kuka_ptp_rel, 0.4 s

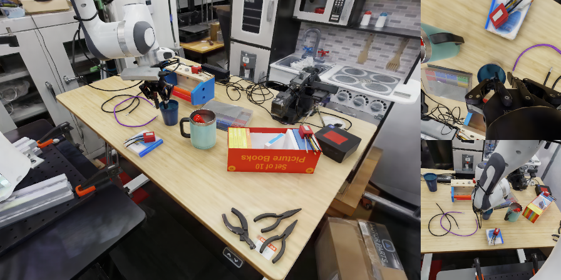R joints 6 37 1 -128 -30 166 9, 515 79 71, 5 -10 -99, -42 90 -11, 31. Camera 55 -589 533, 58 52 -63, 66 -75 -1

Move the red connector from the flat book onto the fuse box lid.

PTP_REL {A1 -1.21, A2 -3.66, A3 1.33, A4 -1.99, A5 0.84, A6 -1.81, A7 -1.09}
GRIP(30.2)
